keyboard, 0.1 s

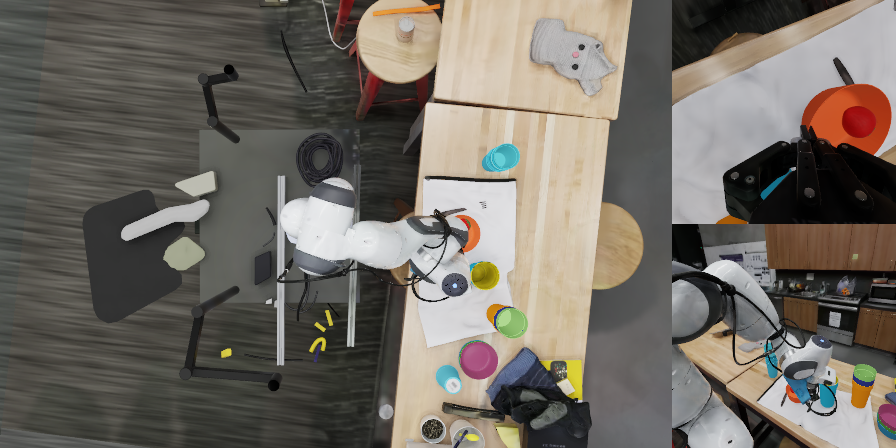R 322 1929 -80, 14 96 23, 46 -27 84, 4. Camera 2015, -2 100 0, 100 2 0

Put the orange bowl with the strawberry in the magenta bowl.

> a15 r13 s19 q1 x3
